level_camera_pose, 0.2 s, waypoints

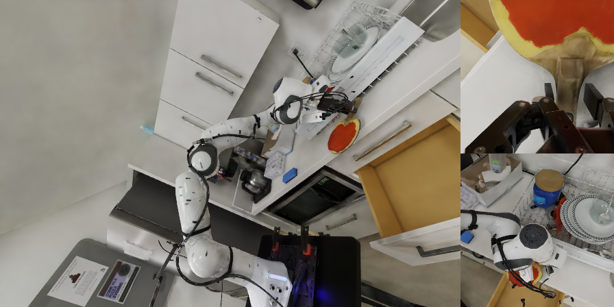R 155 499 807, 17 98 6, -29 -1 96, 39. Camera 542, -29 15 94, 46 89 0
R539625452517598506471499596039

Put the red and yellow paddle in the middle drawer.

R538623451516599505470500595000
